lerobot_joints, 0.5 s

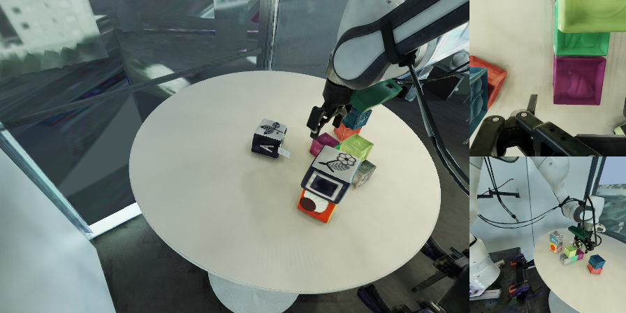R joints -2 28 -4 -113 3 141 -7, 621 -54 75, 2 0 -100, -2 100 0, 87. Camera 319 455 523, 58 -39 -71, -56 -83 0
{"j1.pos": -1.6, "j2.pos": 27.7, "j3.pos": -4.1, "j4.pos": -113.2, "j5.pos": 3.2, "j6.pos": 141.5, "j7.pos": -6.7, "grip.pos": 99}

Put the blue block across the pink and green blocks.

{"j1.pos": -7.3, "j2.pos": 21.3, "j3.pos": -7.9, "j4.pos": -107.9, "j5.pos": 3.3, "j6.pos": 128.7, "j7.pos": -12.0, "grip.pos": 100}
